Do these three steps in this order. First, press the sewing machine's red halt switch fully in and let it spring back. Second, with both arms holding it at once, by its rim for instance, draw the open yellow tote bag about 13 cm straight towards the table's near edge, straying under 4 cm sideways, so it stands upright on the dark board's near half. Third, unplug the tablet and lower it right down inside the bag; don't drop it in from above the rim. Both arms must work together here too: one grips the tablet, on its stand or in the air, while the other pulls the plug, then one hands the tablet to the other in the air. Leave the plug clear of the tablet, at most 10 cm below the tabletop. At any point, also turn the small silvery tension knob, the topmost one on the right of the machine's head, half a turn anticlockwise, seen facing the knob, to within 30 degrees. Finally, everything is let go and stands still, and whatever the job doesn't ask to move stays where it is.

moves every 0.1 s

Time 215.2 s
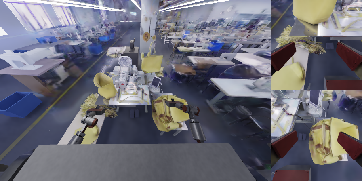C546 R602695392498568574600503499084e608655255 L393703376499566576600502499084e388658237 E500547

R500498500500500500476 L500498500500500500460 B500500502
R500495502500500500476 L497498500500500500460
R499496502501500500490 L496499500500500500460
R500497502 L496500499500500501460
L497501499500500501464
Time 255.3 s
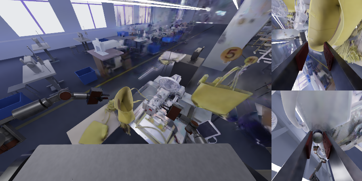C545 R571675364423500563471589465020e621658238 L436644369569557545449582473030e324603279 E500547

R501500500540500466490
R500500500541500466490
R500500500541500467490
R500500500541500466490
R500500500541500466490
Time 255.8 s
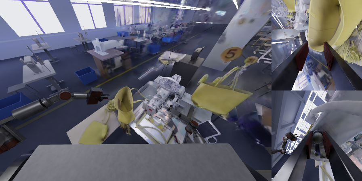C545 R571675365423500563540578549020e617658238 L436644369569557545449582473030e324603279 E500547

R500500500540500467490
R501500501541501466490
R501500500537501469490
R500500500532500473490
R500500500517500485490
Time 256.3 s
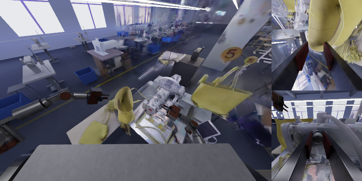C545 R571675365423499563563501577020e615658238 L436644369569557545449582473030e324603279 E500547

R501500500503500497490
hold
hold
R500500500500500500525
R501500499500500500525
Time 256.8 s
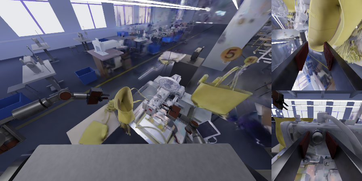C545 R571675365423500563563499577038e615658238 L436644369569557545449582473030e324603279 E500547

R501500499500500500512
hold
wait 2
R510501492e505499493
R528500476e515497480
R532500472e518496477
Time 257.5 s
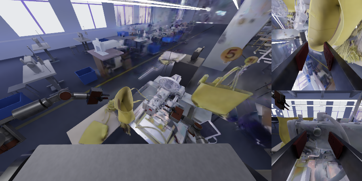C545 R578676359423500564564500577044e618658234 L436644369569557545449582473030e324603280 E500547

R517501485e510497487
R504501497
hold
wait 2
R510505498498501499500e503499497
R537520491492504497500e512496489
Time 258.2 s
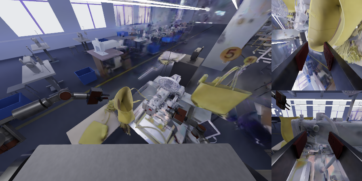C545 R584677356424502565565501576044e622656230 L436644369569557545449582473030e324603279 E500547

R574537480484509495500e524491478
R607549466478513493500e534486469
R632550451475517491500e541480464
R647541439473519490500e546473462
R648527431473520491500e547468465
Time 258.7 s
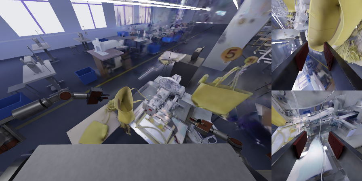C545 R648700333447542574585520549044e641647214 L436644369569557545449582473030e324603280 E500547

R646511427475521491500e546464467
R632496430478521491500e541463472
R611485439482518492500e535466479
R582483453487513494500e527473486
R548487473493508496500e516483493
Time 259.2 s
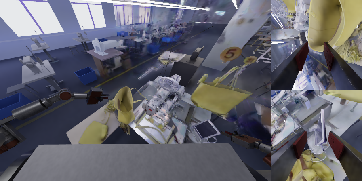C545 R706696304478571567597518513044e659631203 L436644369569557545449582473030e324603279 E500547

R518495490497503499500e506493497
R503499498
hold
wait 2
R501504502e500502503
R502514506500500501500e501505513
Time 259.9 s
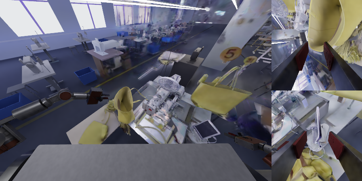C545 R708697302478572566598519511044e660630205 L436644369569557545449582473030e324603279 E500547

R502524511500499503500e503508525
R500531516500498504500e505510535
R496533520501497505500e505509541
R492531521501496506500e505507542
R489526521501497505500e505504539
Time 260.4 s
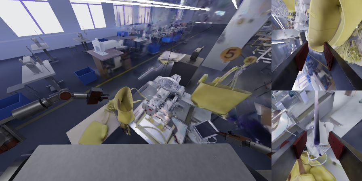C545 R706714310469569565595527516044e663634222 L436644369569557545449582473030e324603279 E500547

R488518519501497504500e503502530
R491511512501498503500e503500520
R497503506e501500508
hold
hold
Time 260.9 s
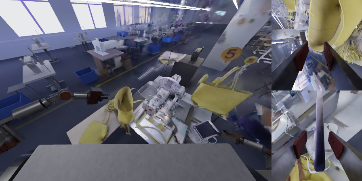C545 R704718314466568565594529519044e663635229 L436644369569557545449582473030e324603279 E500547

hold
hold
R500500500500500500460
R500500500500500500460
R500500500500500500475
R500500500500500500492
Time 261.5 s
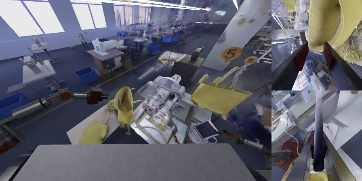C545 R704718314466568565594529519009e663635229 L436644369569557545449582473030e324603279 E500547

R500500500500500500492
R500500500500500500492
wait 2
R502493501
R504486501
R508475501
R510467501
R506461502499500500492
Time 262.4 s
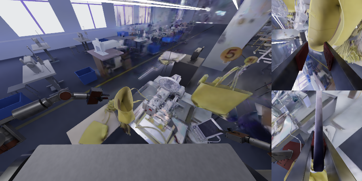C545 R706707315465568564594530518009e665633225 L436644369569557545449582473030e324603279 E500547

R501459502498501501492
R488461503497501502492
R476464504496502503492
R464469504495503504492
R457472503494503504492
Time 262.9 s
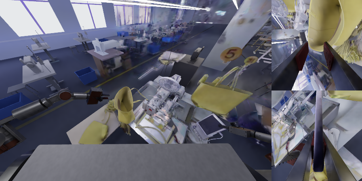C545 R695687317465571561592537511009e664631215 L436644369569557545449582473030e324603279 E500547

R454473503493503504492
R455473504493503504492
R456474504493503504492
R455472504493503505492
R455472504494503505492
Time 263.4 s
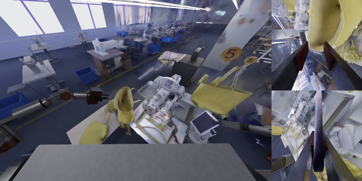C545 R671672319462576553589546499009e662631209 L436644369569557545449582473030e324603279 E500547

R455472505494503504492
R454472505493503504492
R454472505494503504492
R455471505494503504492
R457473504493503505492
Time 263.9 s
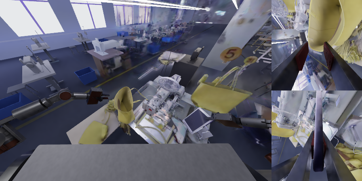C545 R646658321458579545584553485009e664631214 L436644369569557545449582473030e324603279 E500547

R456471506494503505492
R455470507494503504492
R455471506494503504492
R455470506494503504492
R455470506494503504492
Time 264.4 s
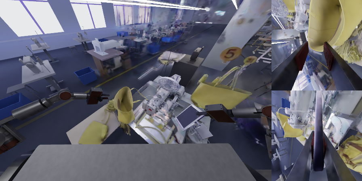C545 R622643323455581538577557471009e667632232 L436644369569557545449582473030e324603279 E500547

R455469506495503505492
R455469506495503505492
R455470507494503504492
R454469508494502504492
R455471506494502505492
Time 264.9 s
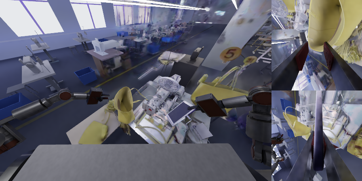C545 R599628326450581531569559458009e662631263 L436645369569557545449582473030e324603279 E500547

R454468508495503505492
R454468510496502504492
R455468512497502504492
R455468512496502504492
R458470512496501503492
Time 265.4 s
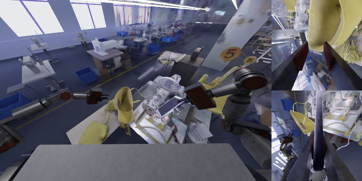C545 R575612331446580526562559449009e645626295 L436645369569557545449582473030e324603279 E500547

R459470512497501503492
R466474510498501502492
R472479508498501502492
R484489504
R495496501
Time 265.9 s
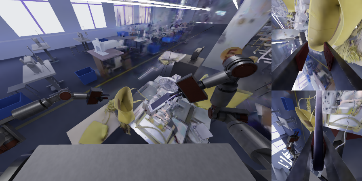C545 R562603334444579524560559445009e631618310 L436645369569557545449582473030e324603279 E500547

hold
hold
hold
hold
L505499500499500499500e503502504
L520495501497501497500e511508512
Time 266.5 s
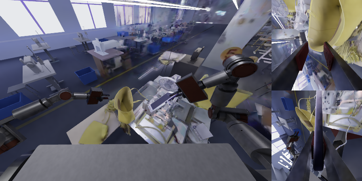C545 R562603334444579524560559445009e631618310 L438644369569557544450582472030e326604281 E500547

L540490501495503494500e523515523
L559483499493504492500e535520533
L575474495491506491500e547521542
L589465490490510491500e558517549
L598456481489512491500e569510554
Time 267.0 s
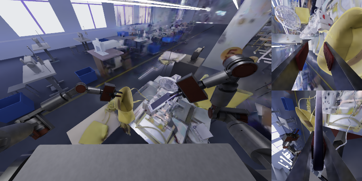C545 R562603335444579524559559445009e631618310 L474632366581552526459583463030e349612300 E500547

L603448470489514493500e577501554
L602444459491516496500e583491552
L597442448492517499500e586481547
L587444441494516501500e585473539
L575449438496516503500e580469529
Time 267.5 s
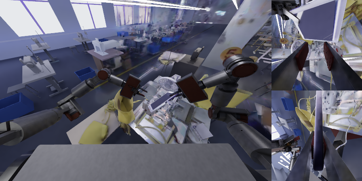C545 R562603335444579524559559445009e631618310 L523604341586551494450578462030e390605323 E500547

L561457440497514505500e571467521
L547465446498511505500e559469513
L532475457500509504500e543476507
L517486474501505503500e525486503
L506495490e510495501
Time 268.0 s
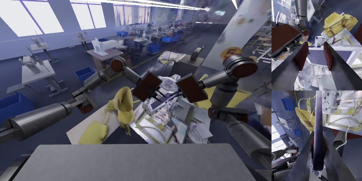C545 R562603335444579524559559445009e631618310 L541590319580557479440573469030e415593329 E500547

L501499499
hold
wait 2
L515511497499500501500e512504497
L543531490498499502500e533508492
L548534486498499502500e537508490
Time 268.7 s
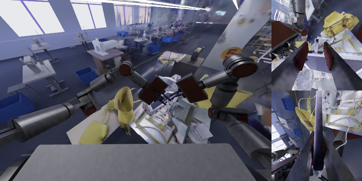C545 R562603335444579524559559445009e631618310 L552598317578559479438571467030e421594328 E500547

L524517491e520504494
L505503498
hold
hold
hold
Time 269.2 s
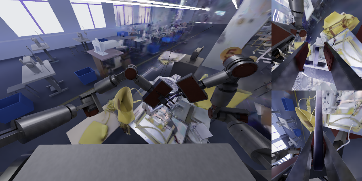C545 R562603335444579524559559445009e631618310 L556601315578559479438571467030e426595326 E500547

L500500500500500500470
L500500500500500500470
L501500500500500500487
L500500500500500501487e504503498
L500500500500500500487
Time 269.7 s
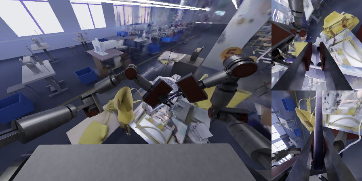C545 R562603335444579525559559445009e631618310 L556601316578559479437571467014e426596326 E500547

hold
hold
hold
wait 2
L502497485e504499500
L505490457e510497499
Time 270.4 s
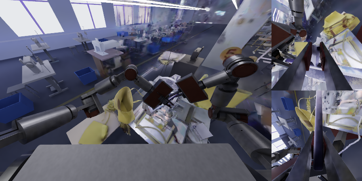C545 R562603334444579524560559445009e631618310 L556600311578559480438571466014e427596326 E500547

L505487451e511496498
L502493474e507498499
L500499495
L500500500
hold
